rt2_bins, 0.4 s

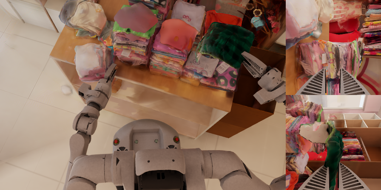R 447 -403 439, 82 57 -3, 3 2 100, 18. L 481 168 289, 89 -31 -34, 32 -11 94, 31. Camera -49 48 1365, 34 -1 -94, -4 -100 0

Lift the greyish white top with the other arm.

0 128 128 128 128 128 128 255 123 218 110 131 137 153 205
